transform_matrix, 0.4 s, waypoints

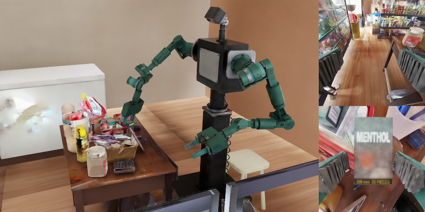R 499 -236 148, 22 -34 -91, -85 -52 -1, 65. L 362 466 248, 94 -1 -35, -1 -100 2, 80. Camera 937 1617 948, -32 -88 -34, -94 34 0
right matrix: 0.475 -0.853 0.216 0.499 -0.781 -0.522 -0.343 -0.236 0.405 -0.005 -0.914 0.148; gripper: 0.065
left matrix: 0.351 -0.007 0.936 0.362 0.018 -1.000 -0.014 0.466 0.936 0.022 -0.351 0.248; gripper: 0.080

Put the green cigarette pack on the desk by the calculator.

right matrix: 0.473 -0.854 0.216 0.499 -0.782 -0.520 -0.345 -0.236 0.407 -0.006 -0.913 0.143; gripper: 0.057
left matrix: 0.351 -0.007 0.936 0.362 0.017 -1.000 -0.014 0.466 0.936 0.021 -0.351 0.248
